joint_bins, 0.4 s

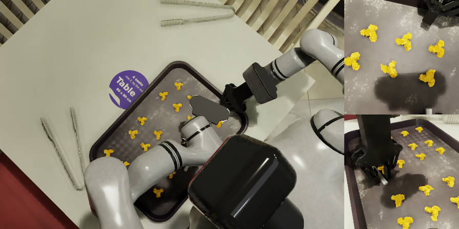R joints -23 108 -89 -83 -105 -73 75, 171 -200 23, 26 62 -74, 92 -38 0, 0. L joints -82 -126 160 73 114 65 -210, 141 -52 21, -3 -2 -100, -98 -19 4, 19. Camera 142 55 1017, 12 -14 -98, -75 -66 0

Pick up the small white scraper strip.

128 128 128 128 128 128 128 0 129 126 130 124 128 126 130 70
